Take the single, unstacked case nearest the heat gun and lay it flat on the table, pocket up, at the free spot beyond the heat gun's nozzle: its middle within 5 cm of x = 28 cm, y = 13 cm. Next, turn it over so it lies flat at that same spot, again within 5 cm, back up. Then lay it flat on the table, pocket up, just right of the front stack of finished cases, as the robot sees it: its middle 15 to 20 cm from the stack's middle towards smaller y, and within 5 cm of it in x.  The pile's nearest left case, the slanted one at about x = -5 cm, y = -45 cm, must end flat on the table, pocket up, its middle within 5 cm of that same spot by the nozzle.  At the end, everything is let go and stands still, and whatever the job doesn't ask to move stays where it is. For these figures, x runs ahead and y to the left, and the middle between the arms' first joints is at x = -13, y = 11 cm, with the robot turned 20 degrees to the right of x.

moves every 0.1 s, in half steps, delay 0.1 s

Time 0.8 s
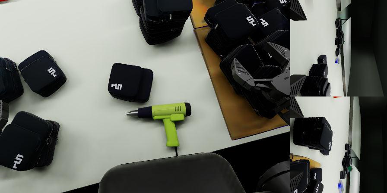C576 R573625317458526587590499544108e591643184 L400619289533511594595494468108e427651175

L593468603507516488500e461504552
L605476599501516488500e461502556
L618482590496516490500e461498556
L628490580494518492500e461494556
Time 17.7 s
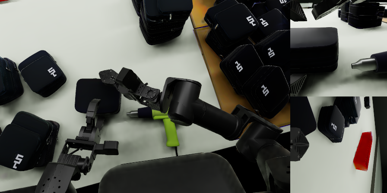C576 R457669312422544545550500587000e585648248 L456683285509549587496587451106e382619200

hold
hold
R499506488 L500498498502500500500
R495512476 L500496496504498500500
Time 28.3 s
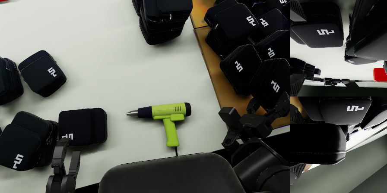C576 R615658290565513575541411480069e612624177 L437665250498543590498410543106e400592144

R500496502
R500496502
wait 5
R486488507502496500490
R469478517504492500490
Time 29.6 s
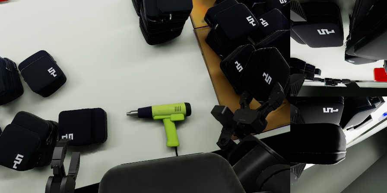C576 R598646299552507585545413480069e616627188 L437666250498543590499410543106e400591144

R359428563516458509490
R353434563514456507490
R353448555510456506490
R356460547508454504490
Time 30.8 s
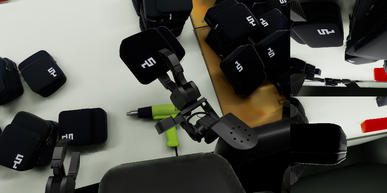C576 R505636314445506583512402516069e619619255 L437666250498543590499410543106e400591144

R368542452507436476490e490476532
R378550456507440476490
R391552467507446480490
R407548478507452482490
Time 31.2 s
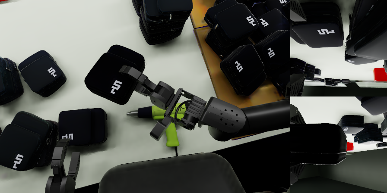C576 R475647301412517545486402511069e614613266 L437666250498543590499410543106e400591144

R428550499505462482490
R441544515505468484490e450496542
R447544528503474484490e446498541
R446540536503476486490
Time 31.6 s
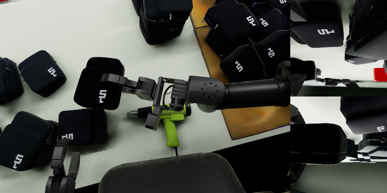C576 R461658301407528522472404504069e604612275 L437666250498543590499410543106e400591144

R450538536505478488490
R456542536505482488490
R467544524502486490490
R475540519502492494490
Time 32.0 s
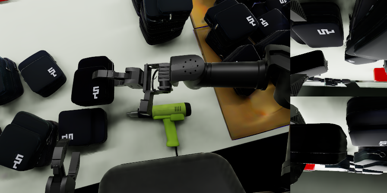C576 R454666305407535510465406498069e593611282 L437666250498543590499410543106e400591144

R488544507
R494548498
R498548492
R498542492
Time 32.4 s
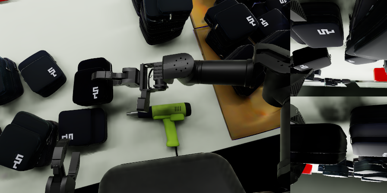C576 R451675307407537508463407496069e587613283 L437666250498543590499410543106e400591144

R498524496e494518492
R498508498e498512494
hold
hold
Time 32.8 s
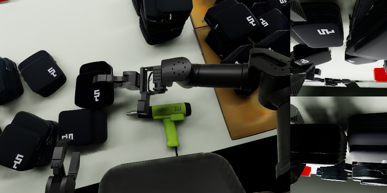C576 R451679306407537508463407496069e585616282 L437666250498543590499410543106e400591144

hold
hold
R500504506
R500506510
R498506506500500500504
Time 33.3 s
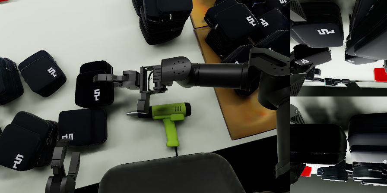C576 R451680307407537508463407497069e585616282 L437666250498543590499410543106e400591144

R498506500
R498506498498500500514
R500506498498500500514
R502504498500500500527
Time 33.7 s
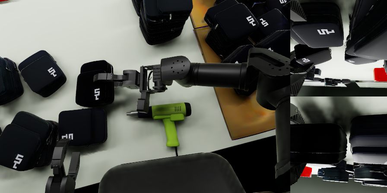C576 R451680307407537508463407497075e584617282 L437666250498543590499410543106e400591144

R504504498500500500520
R506506498498500496518
R508510500496500492510
R512510501495500488508
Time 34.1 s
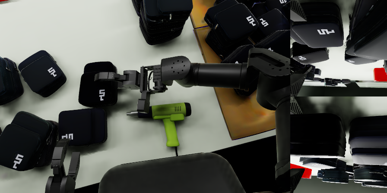C576 R452681307408539508461408498100e585616282 L437666250498543590499410543106e400591144

R516512503493502486505
R518508503493502488500
R518506501494502490500
R528502501
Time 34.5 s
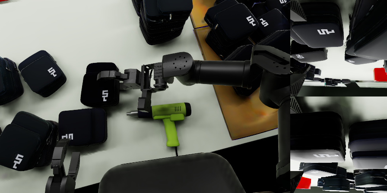C576 R455684307412547506453412503107e586614283 L437666250498543590499410543106e400591144

R536498500
R542498500
R540496498
R530474497502500502500
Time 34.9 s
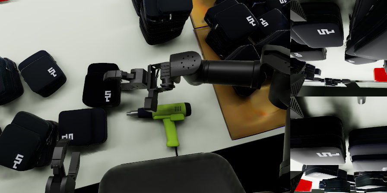C576 R462683307413549506451413504107e592612282 L437666250498543590499410543106e400591144

R520454499502500504500
R512426503502500506500
R512408505502500506500
R508416502e533486488
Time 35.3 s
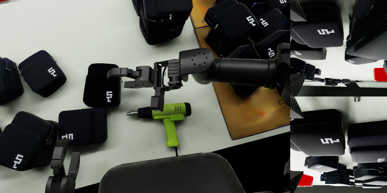C576 R466672306412546507454411504107e598609280 L437666250498543590499410543106e400591144

R506436502502500504500e525494489
R502468500
R502492498
hold
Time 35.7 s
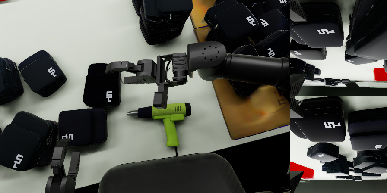C576 R467662307410544507456410503107e603606279 L437666250498543590499410543106e400591144

hold
hold
hold
hold
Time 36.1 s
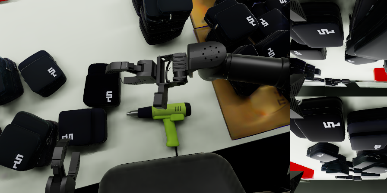C576 R467662306410544507456410503107e603606279 L437666250498543590499410543106e400591144

hold
hold
hold
hold
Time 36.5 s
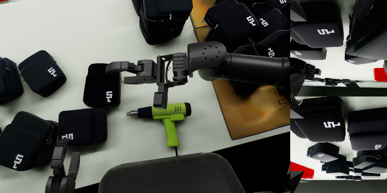C576 R467662306410544507456410503107e603606279 L437666250498543590499410543106e400591144

hold
hold
hold
hold
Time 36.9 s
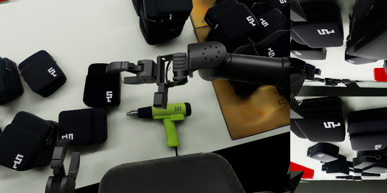C576 R467662306410544507456410503107e603606279 L437666250498543590499410543106e400591144

done
